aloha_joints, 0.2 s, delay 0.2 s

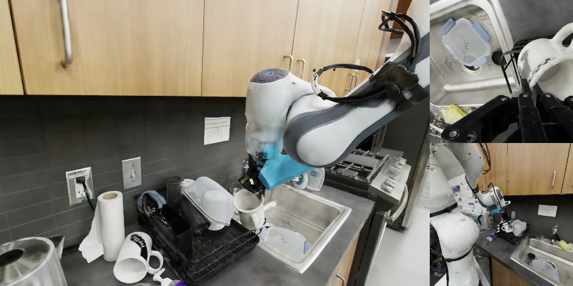R joints 5 -19 14 -152 -27 139 47, 426 78 246, 24 -31 -92, 19 94 -27, 7. Camera 55 504 529, 79 -56 -25, -56 -82 5
[0.091, -0.338, 0.242, -2.659, -0.471, 2.422, 0.825, 0.08]

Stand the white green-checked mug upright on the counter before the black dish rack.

[0.358, -0.436, -0.128, -2.875, -0.065, 2.600, 0.162, 0.00]
